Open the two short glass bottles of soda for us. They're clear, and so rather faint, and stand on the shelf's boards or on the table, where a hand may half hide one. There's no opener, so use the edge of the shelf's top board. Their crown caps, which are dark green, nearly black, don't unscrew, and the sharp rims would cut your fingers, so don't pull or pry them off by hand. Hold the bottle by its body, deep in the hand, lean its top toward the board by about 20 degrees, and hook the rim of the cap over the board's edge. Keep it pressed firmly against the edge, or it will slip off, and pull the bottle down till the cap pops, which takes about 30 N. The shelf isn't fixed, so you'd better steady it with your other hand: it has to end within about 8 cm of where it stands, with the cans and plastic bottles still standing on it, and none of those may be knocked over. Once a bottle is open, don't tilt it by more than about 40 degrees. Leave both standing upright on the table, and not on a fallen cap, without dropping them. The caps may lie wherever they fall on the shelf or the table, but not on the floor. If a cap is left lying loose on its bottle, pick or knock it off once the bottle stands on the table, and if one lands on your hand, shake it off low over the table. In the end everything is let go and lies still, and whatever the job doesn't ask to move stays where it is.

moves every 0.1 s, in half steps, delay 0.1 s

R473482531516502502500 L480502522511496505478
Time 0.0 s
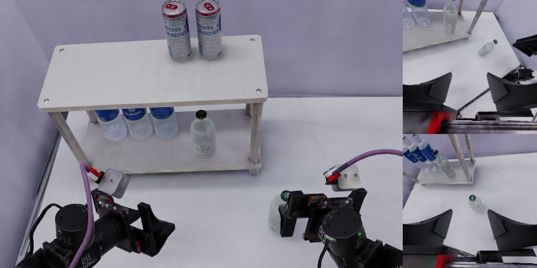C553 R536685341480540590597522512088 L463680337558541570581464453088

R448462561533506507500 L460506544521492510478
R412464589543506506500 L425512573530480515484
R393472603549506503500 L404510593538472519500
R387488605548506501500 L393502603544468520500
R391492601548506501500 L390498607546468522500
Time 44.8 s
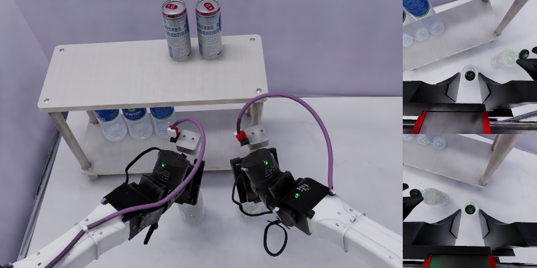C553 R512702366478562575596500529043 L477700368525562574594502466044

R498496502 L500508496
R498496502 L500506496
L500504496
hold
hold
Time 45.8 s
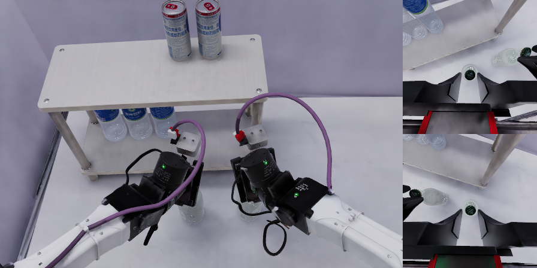C553 R512703366477562575596500529032 L477701367525563573594502466033

hold
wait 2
R500490500500500500506 L500490500502500500506
R500482500 L500482500
R501470494 L497470494
R505464487 L493458491
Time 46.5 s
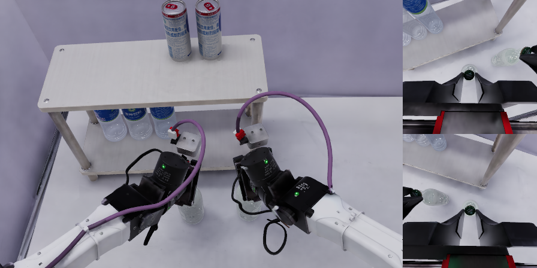C553 R512701366477561575596500529027 L477701367525563573594502466027

R508476483 L493458491
R510490481 L495460494
R512494483 L496470496
R511494485 L498478498
R511492487 L500478500
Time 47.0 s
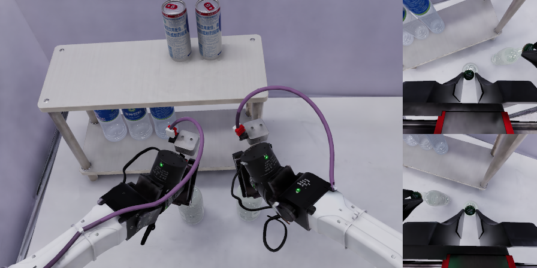C553 R512698366477562575596500529027 L476699366525564573594503466027

R509492487 L500476502
R509490489 L500476502
R505488491 L500482502
R504492496 L500490500
hold
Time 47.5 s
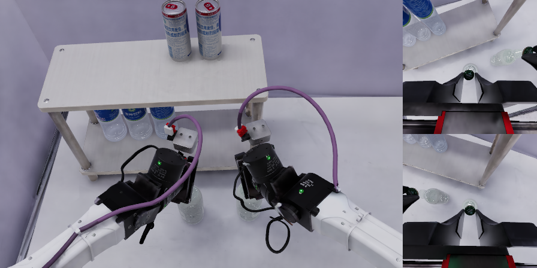C553 R513697365477562575596500529027 L476696366525563574594502466027

hold
hold
hold
hold
hold
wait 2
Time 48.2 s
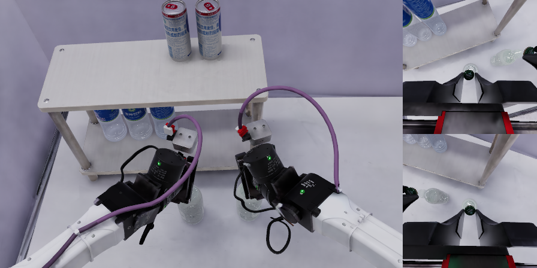C553 R513697365478562575596499529027 L476696366525562574594502466027

R506500481506506503500 L490502481504496500500
R514498458513510507500 L480502460510492497500
R519510424519508512500 L471516428517492490500
R525518401524506516500 L465532409521494486500
R513552420524504518500 L477566430521498484500
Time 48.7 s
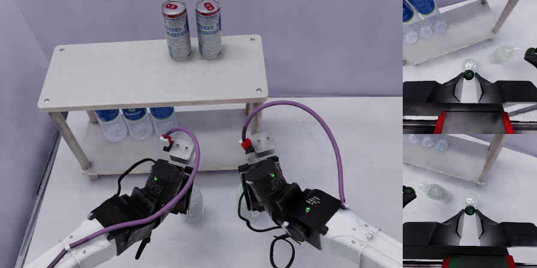C553 R515698356477558578596500528027 L474696359526559577594502467027

R499582446520502518500 L496590458519498484500
R491616485513502515500 L507616491513498487500
R488638503509500511500 L515628507509498489500
R491634511507502509500 L511624511507498491500
R493632509505500506500 L509616511507498493500
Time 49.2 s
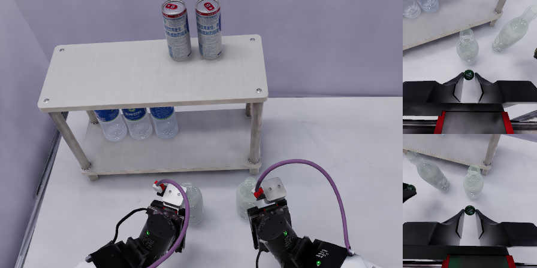C553 R516717346474551582596503529027 L472717349529553579594500465027

R498612504502500504500 L503596508506498495500
R502592502502500502500 L498580504504498498500
R504566500502500500500 L496556500502500498500
R508552497500500498500 L494542499500500498500
R512540495 L489532495500500500500
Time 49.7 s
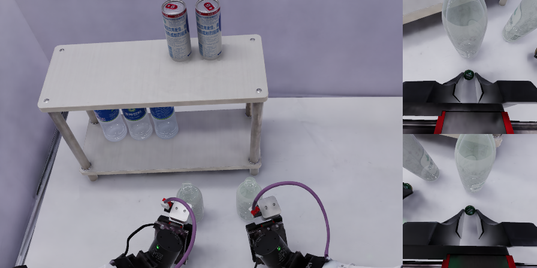C553 R517736346474553581596502529027 L471735349528555579594502466027

R515536491497500494500 L487530493498500502500
R517534490497500492500 L485528491
R517530490495500492500 L485524493
R515528491495500492500 L485522493
R515528491495500494500 L485520493
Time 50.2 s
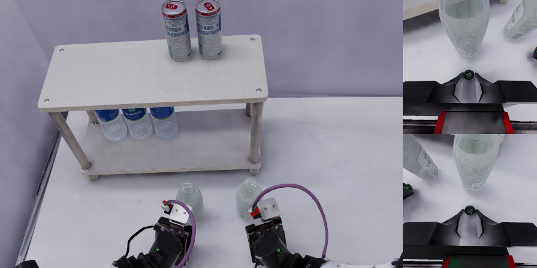C553 R516738346474553581596502529027 L471736349528554579594502466027

R515528491495500494500 L485522491496500504500
R515528491495500494500 L485522491496500504500
R515524491497500494500 L485520493496500504500
R509516493 L492512497
R504504498
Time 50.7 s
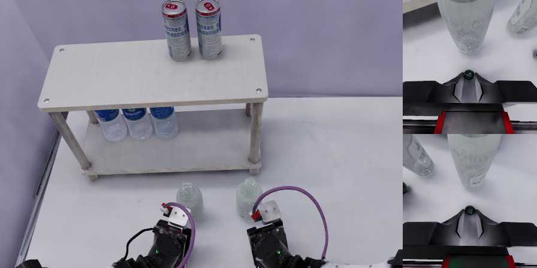C553 R518741344476555580596500529027 L470739348527556579594503466027

hold
hold
hold
hold
R502500502500500498540 L496502498498500502540
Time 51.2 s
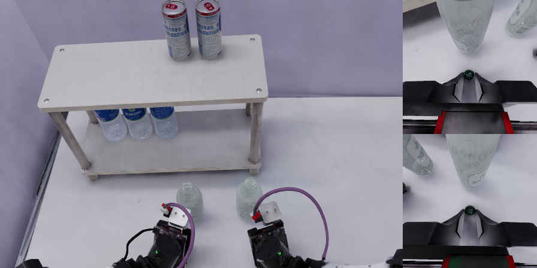C553 R518741345476554580596500529027 L470739348528555578594502465027

R504500502500502498540 L494504499498498504540
R504500502500502498540 L494504499498498504540
R504500502500502498524 L494504499498498504525
R522490480495504490519 L469496475491496515520
R542480460488506481510 L443488451486492525510
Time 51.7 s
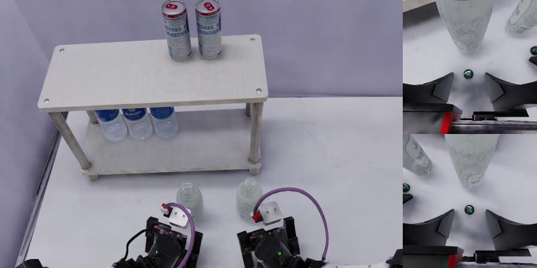C553 R519741345477554581596499528082 L470739347528556578594503465082

R541452448491504485500 L447456445490492519500
R535426446495504492500 L461428449497494510500
R518428458498504500500 L484426461502496502500
R505438465500502504500 L493438471502496498500
R498458478498502504500 L498460480502498498500
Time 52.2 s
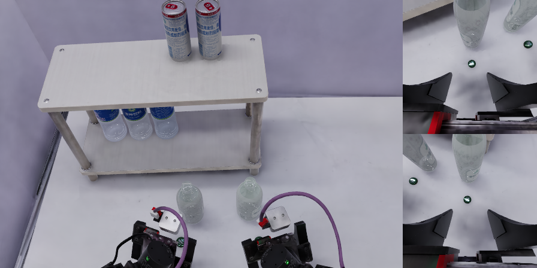C553 R522731337477555580596497529087 L466729340526557578594504465087

R497470484499500506500 L503468488504498496500
R495476494 L504474496
R496478498501502506500 L506476499504498496500
R494480501 L504478504
R494482501 L504480504
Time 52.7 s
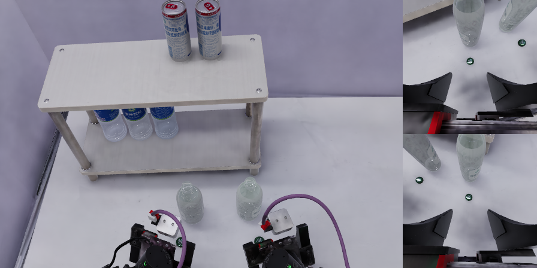C553 R522728334476555580595498530087 L465727337527557577593504464087

R494482503 L504478504504496498500
R494482503 L504478504504496498500
R494482503 L504480504
R496486502 L502488502
R498492500 L500496500
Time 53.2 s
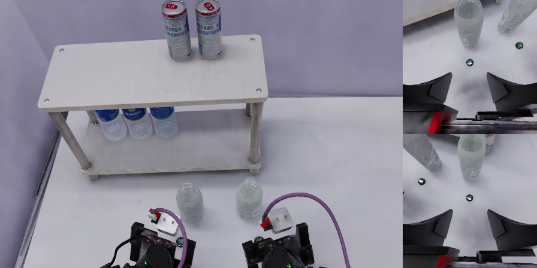C553 R522727334476554580596499529087 L466724338527556578594503465087

hold
hold
hold
hold
hold
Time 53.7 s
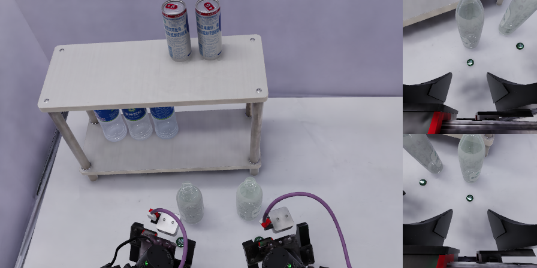C553 R522726334476554580596500529087 L466724338526556579594504466087

hold
hold
hold
hold
hold
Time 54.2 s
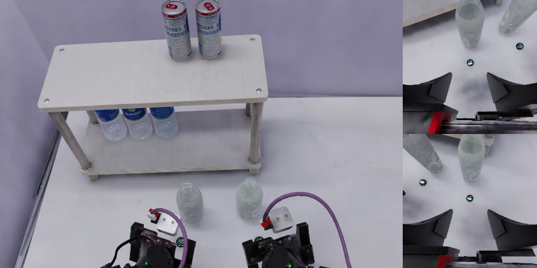C553 R522726334476554580596500529087 L466724338526556579594504466087

hold
hold
hold
hold
hold
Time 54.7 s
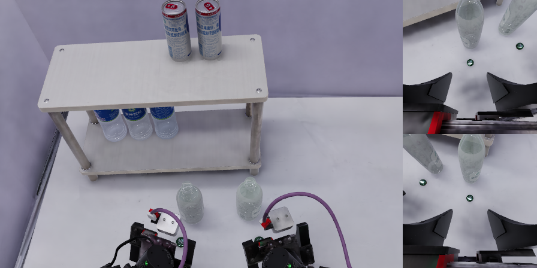C553 R522726334476554580596500529087 L466724338526556579594504466087

done
